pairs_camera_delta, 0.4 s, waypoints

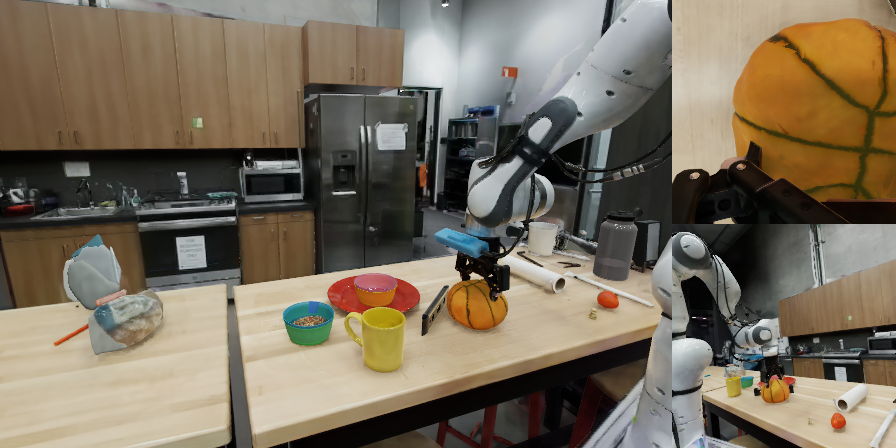R 353 181 861, 2 97 25, -38 -22 90, 88. Camera 451, -1 -97 -24

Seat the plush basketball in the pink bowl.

position x=-1 y=+1 z=-1 rotation rx=-0.1 ry=-0.1 rz=+0.1 grip=-1
